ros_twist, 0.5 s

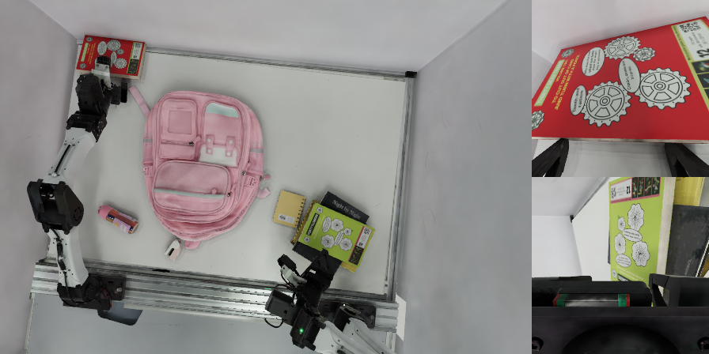R 182 -292 150, 77 -27 -58, -55 18 -81, 66. L 669 436 28, 73 21 -65, 0 -95 -30, 91. Camera 357 -126 1174, 4 1 -100, 10 -99 -1

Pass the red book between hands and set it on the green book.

right_twist: {linear: {x: 0.000, y: 0.000, z: 0.000}, angular: {x: 0.00, y: 0.00, z: 0.00}}
right_gripper: {position: 0.066}
left_twist: {linear: {x: 0.018, y: 0.014, z: 0.001}, angular: {x: 0.49, y: 0.01, z: 0.14}}
left_gripper: {position: 0.091}
